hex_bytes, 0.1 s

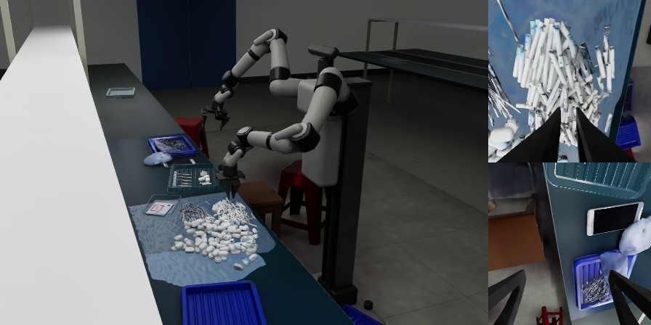R -155 635 2249, -25 97 5, -94 -23 -25, 84. L -52 757 1692, 2 100 1, 95 -2 30, 15. Camera 824, 0 34 94, 100 0 0

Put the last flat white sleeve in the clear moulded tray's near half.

8008008008008008000DC8197F57F9830801810D5A
